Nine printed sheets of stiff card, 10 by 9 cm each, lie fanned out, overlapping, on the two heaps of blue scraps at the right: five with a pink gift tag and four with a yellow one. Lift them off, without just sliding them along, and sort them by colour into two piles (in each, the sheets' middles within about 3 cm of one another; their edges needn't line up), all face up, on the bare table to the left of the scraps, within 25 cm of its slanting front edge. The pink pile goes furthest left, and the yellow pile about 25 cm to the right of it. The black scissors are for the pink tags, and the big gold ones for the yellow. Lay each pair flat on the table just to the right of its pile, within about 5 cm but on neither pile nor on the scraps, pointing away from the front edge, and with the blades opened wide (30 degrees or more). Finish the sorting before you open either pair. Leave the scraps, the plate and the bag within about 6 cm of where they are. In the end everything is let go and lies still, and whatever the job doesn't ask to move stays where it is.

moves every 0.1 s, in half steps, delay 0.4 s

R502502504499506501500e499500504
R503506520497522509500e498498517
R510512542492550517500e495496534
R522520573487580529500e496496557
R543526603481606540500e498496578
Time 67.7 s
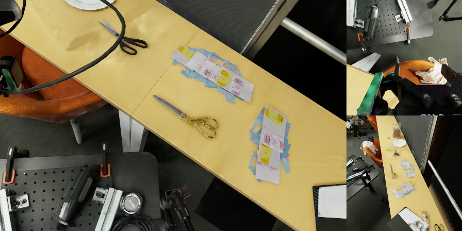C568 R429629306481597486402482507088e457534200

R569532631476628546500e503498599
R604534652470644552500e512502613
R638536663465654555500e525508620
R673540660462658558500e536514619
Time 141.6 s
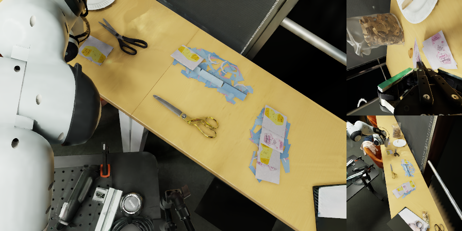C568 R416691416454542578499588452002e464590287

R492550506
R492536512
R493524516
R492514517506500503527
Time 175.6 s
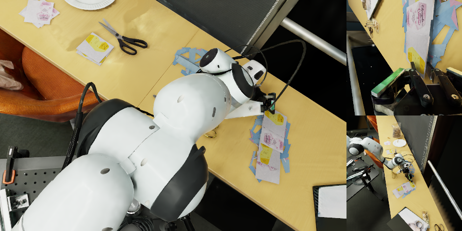C568 R621706337579558481443581513029e507604272

R507452498500500500489
R503432494500500500493
R494420492500502503495
R484412491
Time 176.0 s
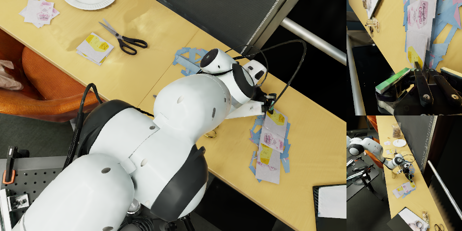C568 R622705337580558481444582513007e507604272

R480404486
R477428481497502506500
R472454477497504506497
R471482475497504506497
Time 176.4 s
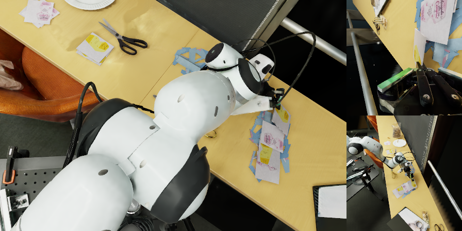C568 R625695339581556482446583513003e507600272

R471496478497504506497
R474498481497504506497
R477494484499504504497
R480492484
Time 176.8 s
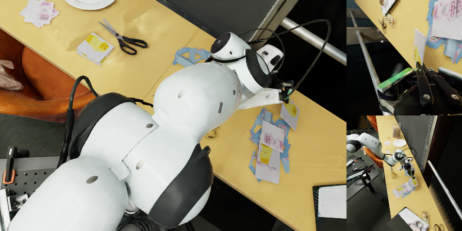C568 R625686339581556483446583513003e506595271

R482494481
R485500483
R491506489
R497506494
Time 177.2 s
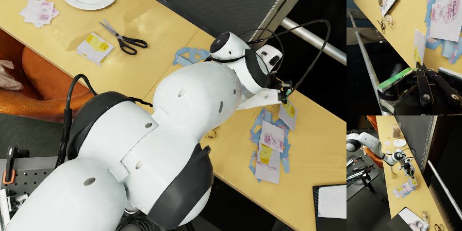C568 R624686339580557483445582513003e506593270

R503506500
R503504503
R504502504
R504502504
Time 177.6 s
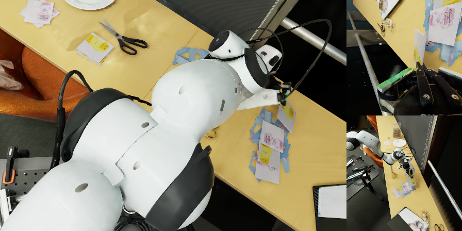C568 R622685336579558481443581512003e505590270

R504502504
R504502504
R504502504
R504502504
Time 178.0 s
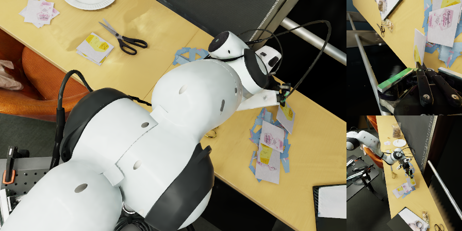C568 R622686336579558481443581513003e505589270

R504502504
R506502503
R498502511499498499497e499506504
R473502535498492496497e488500510
R431502570498482493497e468492519
R383502610497470489497e447480530
R329504638497458486497e425466536
R277504655495448485497e405452537
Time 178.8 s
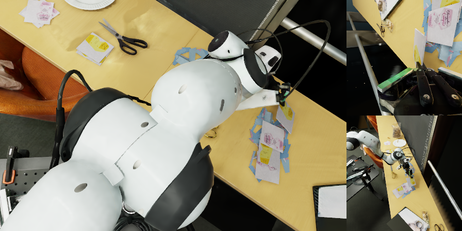C568 R621686337579558481443581513003e504590271

R326498603495460490497e427452522
R298490598497454492497e418438514
R263484601498444490497e408426507
R201486611501430490497e390416501
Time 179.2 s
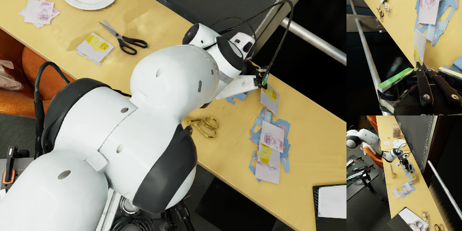C568 R600688359585552496448585503003e496589276

R262490572501446496497e414426496
R232490558500440497497e406424489
R211490544501432496497e403422480
R283490521501448499497e431434477
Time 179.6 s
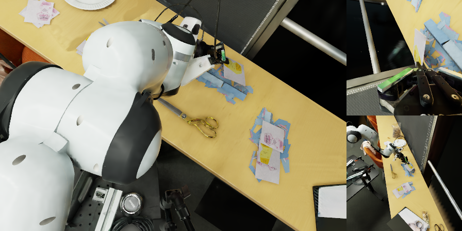C568 R567689380587546520456589490003e482585280

R247494506500442503497e421432473
R227494493500436503497e420430466
R292492485500450503497e442440468
R276494470499446504497e438440464
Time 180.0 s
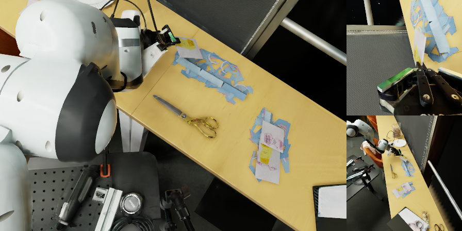C568 R525690392578542547463591479003e467579281

R279492457499446504497e441440461
R279492449497444506497e444442458
R306492441497452506497e452446458
R364488446497464506497e469452463
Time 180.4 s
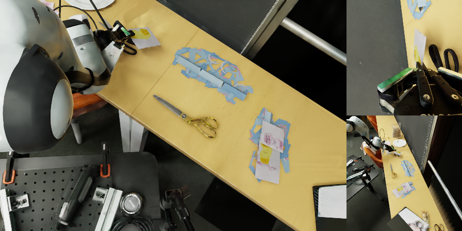C568 R493692395564542564469591472003e456574280

R428486457497478503497e489462471
R475484468496488502497
R498484476497492500497
R501486479497494500497
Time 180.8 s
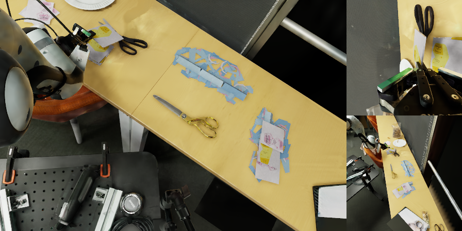C568 R458693391543542580475590465003e447570277

R499486477497494503497
R498486479497494503497
R498488479
R497490483
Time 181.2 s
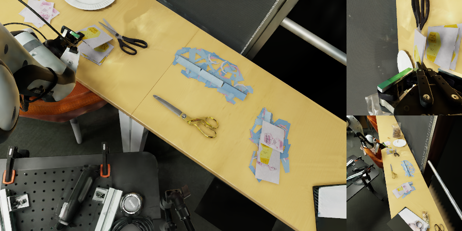C568 R455693390541542581476590465003e445568275

R495494490
R497500497
R497504503
R499506504
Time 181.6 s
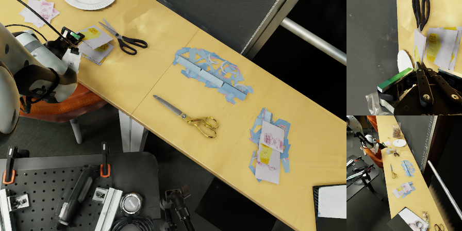C568 R456692388539543581477590464003e446567274

R499506504
R500506506
R500506506
R500506506
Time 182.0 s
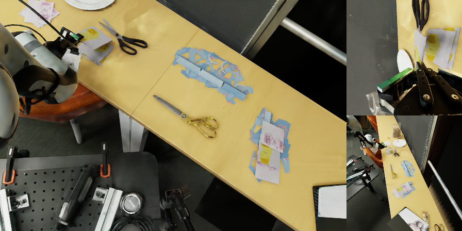C568 R455690386538544581476590463003e447565273

R500506506
R500506506
R500506506
R500522506
R500538506
R500552506
R500558506
R500552508
R500540511
R500524511
R499512510
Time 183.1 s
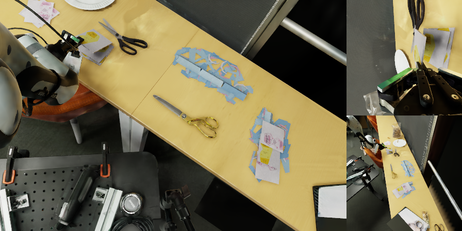C568 R455696386538545581475589462003e446568275

R500502508504500496526
R499498507504500496526
R500498506503500497526
R500498506503500497513
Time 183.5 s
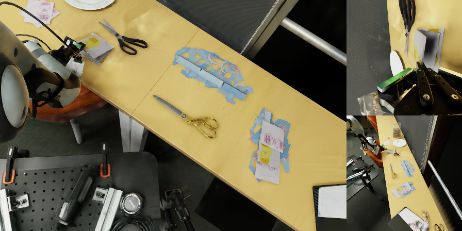C568 R455702386538546580475589461003e446572278

R500498506
R499498504
hold
hold
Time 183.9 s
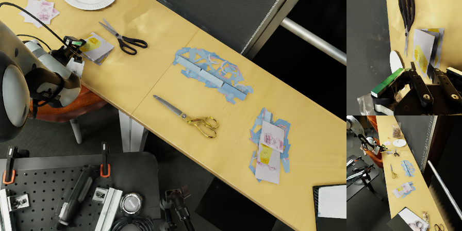C568 R455702387538545581475589462029e446572278

hold
hold
hold
R493498487
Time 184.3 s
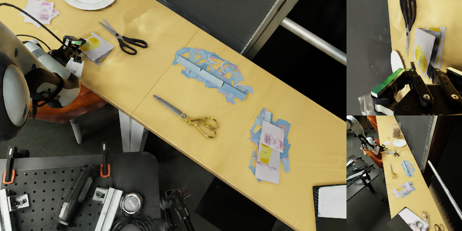C568 R455702387538544581476590463029e446573278

R485498475
R478496462
R474494451
R477474448
R481452450
R489424454
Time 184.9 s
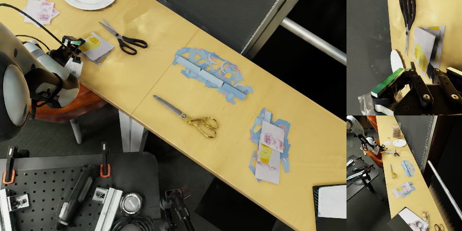C568 R454702387538544581476590463029e445573278

R494404453501506501500
R502418458501506501500
R504440460499506501500
R507464463497506500500
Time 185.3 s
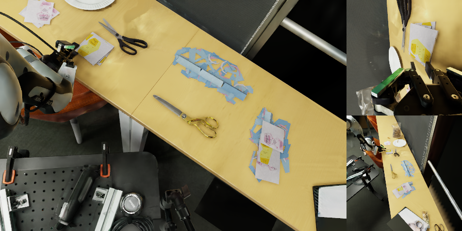C568 R450702383537544582478590462029e444571277

R508480469496506499500
R505486472496506499500
R505486474496506499500
R502484480
